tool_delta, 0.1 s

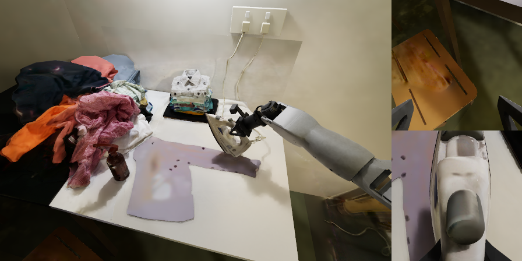R 171 605 652, -59 75 30, 45 -1 89, 24. L -322 745 81, -41 63 66, 89 13 44, 89. Base. Head -29 43. Camera 759, 0 68 74, 100 0 0

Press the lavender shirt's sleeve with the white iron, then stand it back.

R490508490493509506476 L500500500500500500500 B500500500 E500500
